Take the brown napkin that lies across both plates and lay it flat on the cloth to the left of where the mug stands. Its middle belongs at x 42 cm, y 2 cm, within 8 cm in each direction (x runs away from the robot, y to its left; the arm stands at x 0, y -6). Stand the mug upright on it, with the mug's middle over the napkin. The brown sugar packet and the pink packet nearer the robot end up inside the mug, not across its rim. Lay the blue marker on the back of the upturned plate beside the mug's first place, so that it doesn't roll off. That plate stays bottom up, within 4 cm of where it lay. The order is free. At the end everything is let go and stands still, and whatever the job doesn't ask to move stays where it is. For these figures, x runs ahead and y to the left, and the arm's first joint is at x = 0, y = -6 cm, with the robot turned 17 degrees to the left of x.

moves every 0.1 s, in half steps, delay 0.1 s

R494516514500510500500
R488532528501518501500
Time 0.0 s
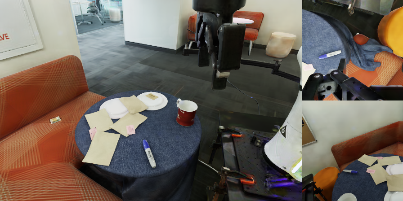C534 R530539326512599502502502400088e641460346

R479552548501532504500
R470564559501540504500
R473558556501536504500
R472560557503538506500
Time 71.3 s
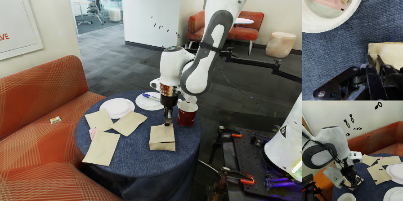C534 R522638405501600499500499400009e581478388

R510518504
R510518504
R511520503
R511516503
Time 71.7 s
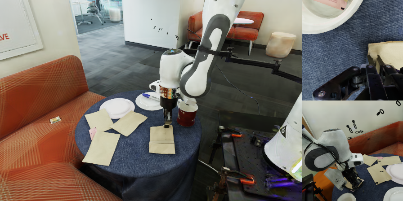C534 R522640405501600499500499400009e579480389

R511512503
R511506503
R511502503
R511500503
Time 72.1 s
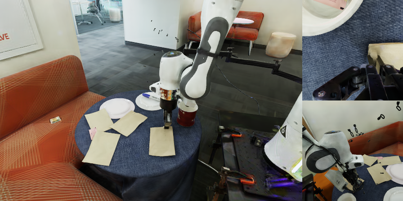C534 R522642405501600499500499400009e578481389

R511500503
R513500502
R511500497
R510500496
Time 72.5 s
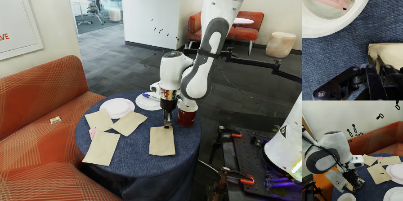C534 R522642406501600500500500400009e578481389

R507498496
R504496499
R503496500
R501496501
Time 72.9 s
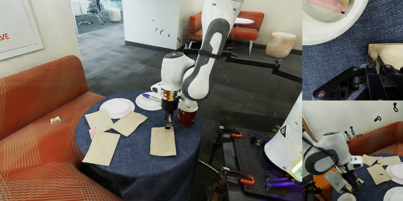C534 R523643406501600500500500400009e578481389

R501496501
R501496501
R501496501
R500496500
R500496500
R500496500
R500496500
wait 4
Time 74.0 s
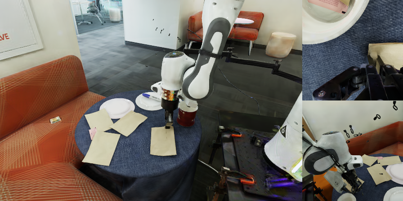C534 R523642406501600500500500400009e578481389

hold
R500500500500500500519
R500500500500500500519
R500500500500500500519
R500500500500500500510
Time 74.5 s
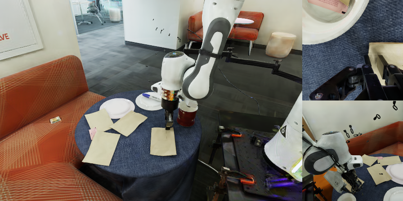C534 R523642406501600500500500400023e578481389

hold
hold
hold
hold
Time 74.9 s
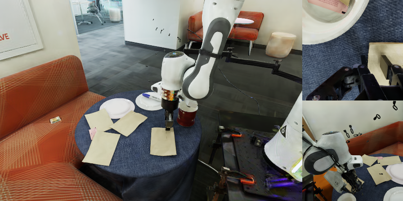C534 R523642406501600500500500400028e578480388

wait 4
R501474499501500499500
R503448500501502499500
R508406500507510499500
R517372503510518496500
R545358510514524495514
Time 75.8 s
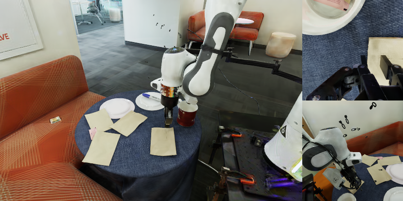C534 R522636406500600502498502400028e582476385

R569354512516526493514
R590384514514526495511
R596418514511524495500
R589448512509520495500
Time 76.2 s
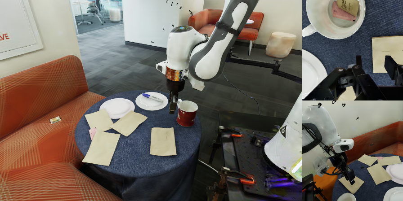C534 R528617409501599511488511401042e594465372

R576466510506516494500
R556478510504512496500
R544490511503510497500
R535500511503510497500
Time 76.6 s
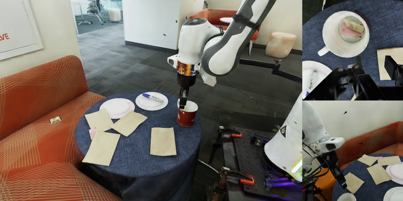C534 R538612410503599514481515403042e602461365

R531506512503508497500
R525510512503506497500
R521510513504506499500
R518510513504506499500
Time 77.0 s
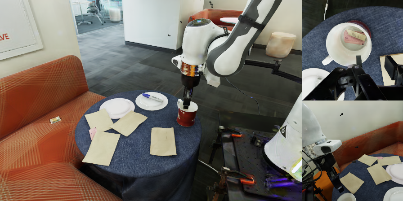C534 R543613411505599515477516404042e603460364

R515510513503506500500
R511510512
R504508510
R498506510
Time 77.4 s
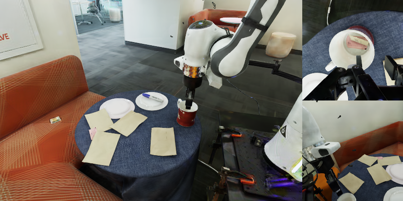C534 R545614412507598517475518405042e604460364

R497504508
R497504508
R497504508
R497506506
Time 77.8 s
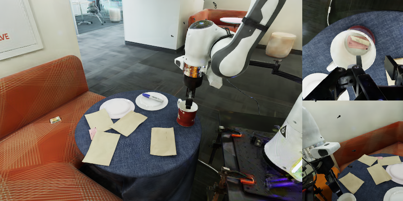C534 R546613412506598517474518405042e604460364

R496506501
R496506498
R496504498
R497502500
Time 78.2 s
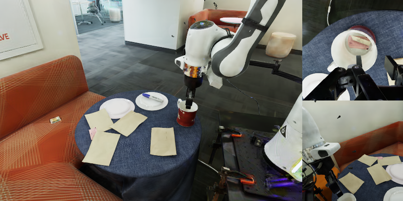C534 R546614413506598517474518405042e604460365

R496500501
R496500501
R496500501
R496500501
hold
